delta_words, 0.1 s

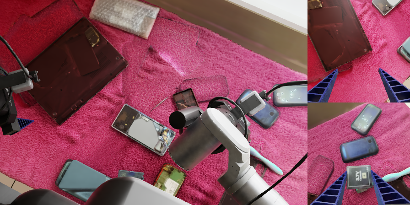R 214 1075 209, 47 81 34, 58 0 -81, 53. L -306 1010 235, 41 90 14, 33 0 -94, 89. Camera 1121, 0 97 23, 100 0 0

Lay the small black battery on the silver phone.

R right 1 up 2 away 1 tipaway 0 close 16 L right 0 open 1
